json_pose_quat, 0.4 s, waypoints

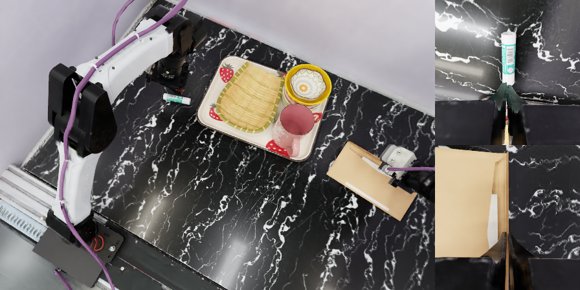R 516 -304 64, 41 61 -68, 89 -11 44, 1. L 439 288 69, -8 28 -96, 96 26 0, 0. Camera 148 1 766, 28 15 -95, 47 -88 0
{"right": {"position": [0.516, -0.304, 0.064], "rotation": [0.065, -0.631, -0.664, -0.395], "gripper": 0.001}, "left": {"position": [0.439, 0.288, 0.069], "rotation": [0.120, -0.600, -0.786, -0.089], "gripper": 0.000}}

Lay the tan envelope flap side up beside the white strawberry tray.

{"right": {"position": [0.527, -0.313, 0.055], "rotation": [0.034, -0.621, -0.667, -0.410], "gripper": 0.000}, "left": {"rotation": [0.121, -0.600, -0.786, -0.089]}}
